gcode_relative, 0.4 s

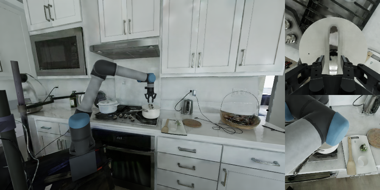R 658 131 223, 0 0 -100, 96 -27 0, 36. Camera 64 -729 465, 49 86 -16, 87 -50 -1

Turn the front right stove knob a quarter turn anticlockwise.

G91 G1 X0.0 Y0.1 Z0.2 A0.0 B0.0 C0.0 S35.8
